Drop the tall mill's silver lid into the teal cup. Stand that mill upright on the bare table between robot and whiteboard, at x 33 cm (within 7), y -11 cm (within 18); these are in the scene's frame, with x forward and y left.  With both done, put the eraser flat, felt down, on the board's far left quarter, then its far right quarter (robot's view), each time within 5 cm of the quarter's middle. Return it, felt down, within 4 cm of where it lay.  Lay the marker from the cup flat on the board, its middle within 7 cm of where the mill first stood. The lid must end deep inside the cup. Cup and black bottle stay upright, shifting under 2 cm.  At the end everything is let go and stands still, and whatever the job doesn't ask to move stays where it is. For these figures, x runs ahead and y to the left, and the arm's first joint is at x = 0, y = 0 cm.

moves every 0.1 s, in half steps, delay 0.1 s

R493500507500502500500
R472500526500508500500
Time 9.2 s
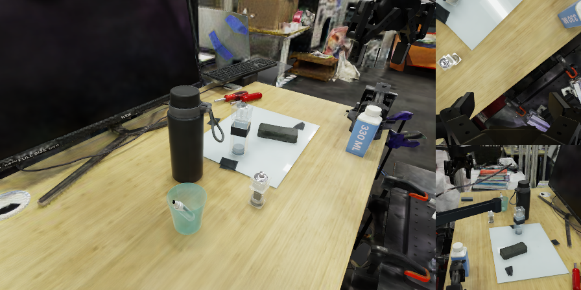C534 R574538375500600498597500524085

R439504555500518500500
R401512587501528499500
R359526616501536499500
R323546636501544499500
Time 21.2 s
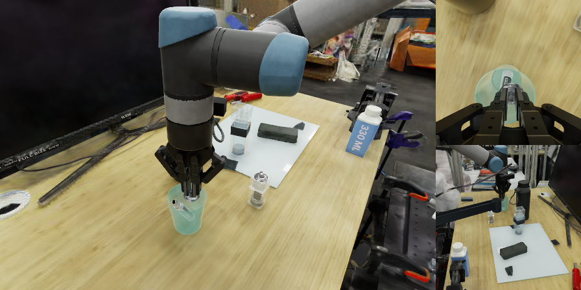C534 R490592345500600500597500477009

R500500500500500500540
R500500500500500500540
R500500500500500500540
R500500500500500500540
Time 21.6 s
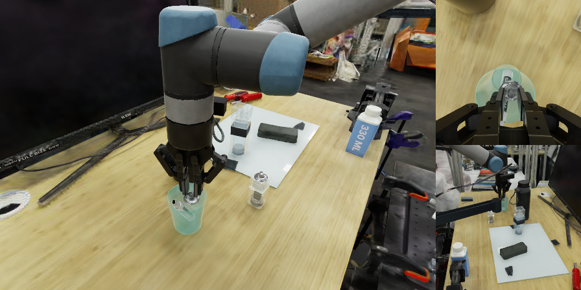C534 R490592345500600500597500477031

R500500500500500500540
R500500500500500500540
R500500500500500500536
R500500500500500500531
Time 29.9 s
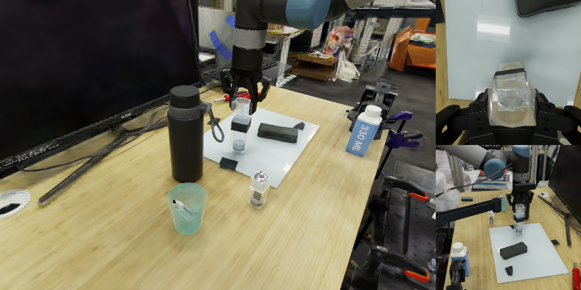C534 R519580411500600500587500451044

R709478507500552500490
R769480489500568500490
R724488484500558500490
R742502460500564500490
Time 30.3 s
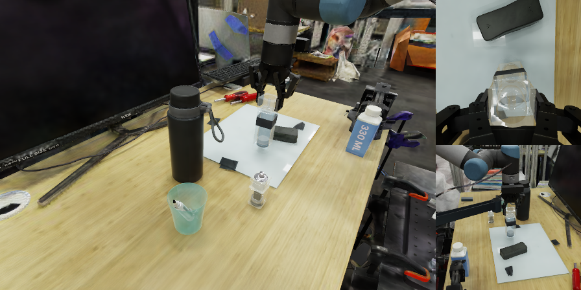C534 R544576412500600500574500433044

R741518435500568500490
R740532417500572500490
R683532427499558499490
R655538426499552499490
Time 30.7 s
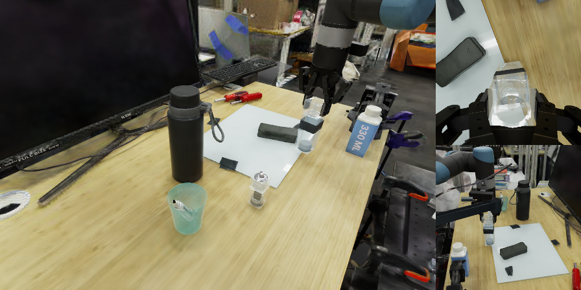C534 R573577405500600500553500415044

R609534438499538499490
R574528456500526500490
R546520470500516500490
R525514482500508500490
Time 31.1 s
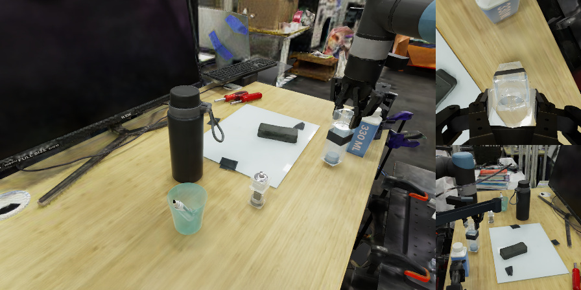C534 R585581399500600500540500408044

R513508491
R506506495
R503506494
R502504496
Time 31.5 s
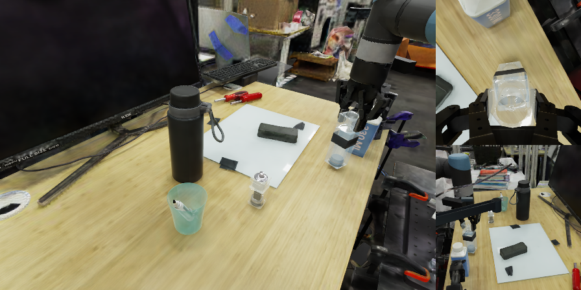C534 R586581398500600500539500408044

R500504497
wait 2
R499502501
R499504501
R500506500
R500506500
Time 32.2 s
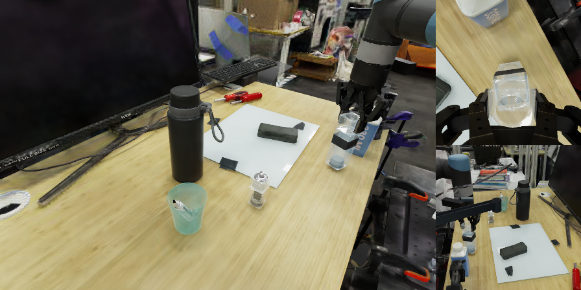C534 R586582398500600500539500408044

R500508500
R500508500
R500508500
R500508500
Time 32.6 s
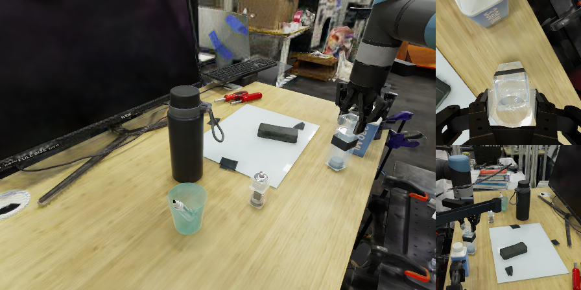C534 R586583398500600500539500408044

R500508500
R500510500
R500508500
R500506500
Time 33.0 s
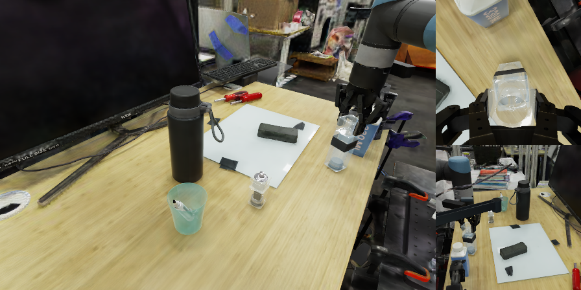C534 R586584398500600500539500408044

hold
hold
hold
hold
R500500500500500500540
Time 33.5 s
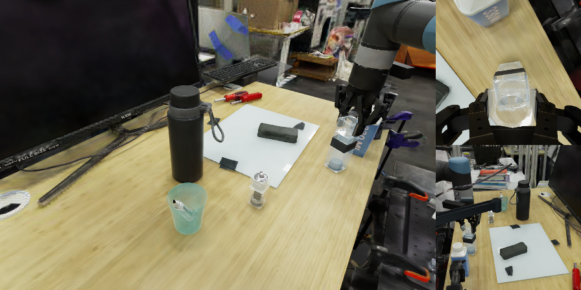C534 R586584398500600500539500408044

R500500500500500500540
R500498500500500500540
R500498500500500500540
R500498500500500500540
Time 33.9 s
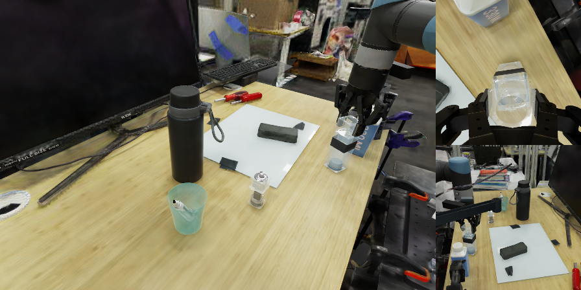C534 R586584398500600500539500408061

R500498500500500500525
R500498500500500500510
hold
hold
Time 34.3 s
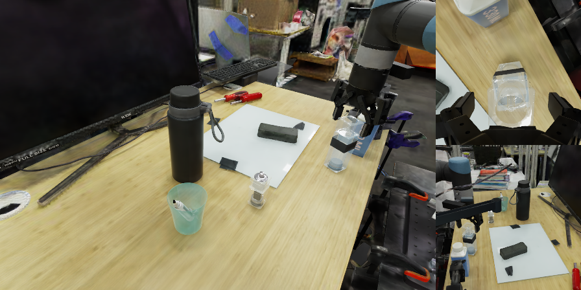C534 R586584397500600500539500408085

R497470503
R496414504
R496386501
R496398501
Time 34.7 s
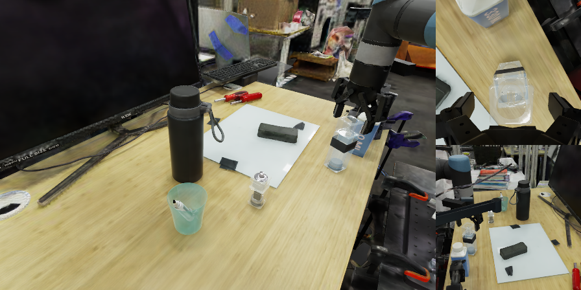C534 R586579398500600500539500408085

R497426500
R499458499
R499478499
R499490499
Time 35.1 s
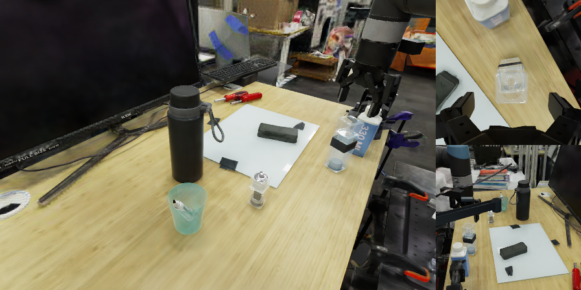C534 R586570398500600500539500408085

R500496500
hold
hold
hold
